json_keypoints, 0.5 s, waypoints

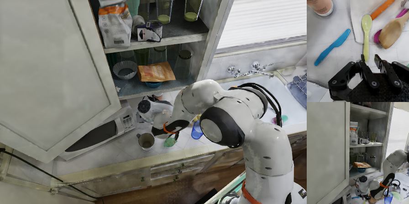R 597 28 65, 10 -31 -95, -96 -29 -1, 33. Camera 171 317 1046, 49 -30 -82, -52 -86 0
{"arm": {"points": [585.1, 65.3, 178.4, 622.1, 36.0, 65.0, 571.8, 20.8, 64.7]}}

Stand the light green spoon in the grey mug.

{"arm": {"points": [592.6, 52.0, 128.2, 628.4, 17.0, 16.2, 578.6, 3.4, 16.4]}}
